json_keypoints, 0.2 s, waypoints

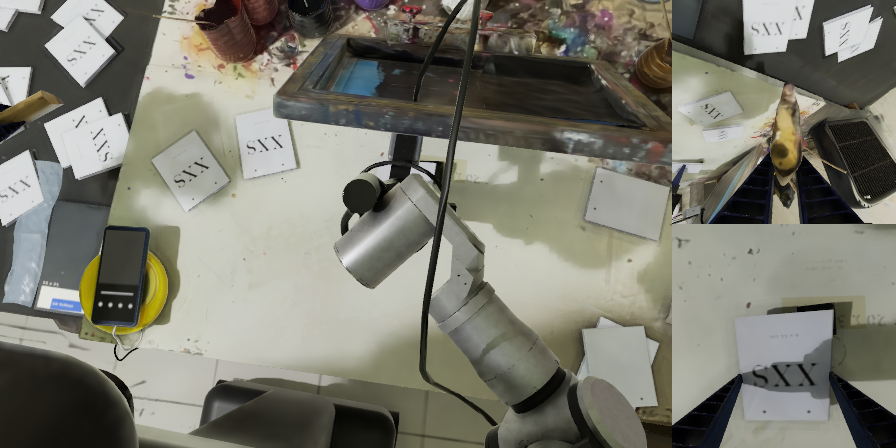R 389 -184 35, 42 0 -91, 1 -100 0, 87. L 386 363 194, 55 -27 -79, 73 62 29, 21. Camera 175 -177 875, 19 10 -98, 16 -98 -7
{"right": {"points": [338.9, -183.7, 144.1, 388.7, -130.0, 34.9, 389.9, -237.2, 35.4]}, "left": {"points": [320.0, 395.7, 288.3, 400.9, 375.7, 199.6, 371.2, 350.4, 187.6]}}

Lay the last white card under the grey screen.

{"right": {"points": [337.9, -186.4, 131.7, 387.0, -137.7, 22.5, 388.8, -234.1, 22.9]}, "left": {"points": [320.3, 395.4, 288.5, 393.6, 369.1, 196.8, 379.1, 356.7, 190.9]}}
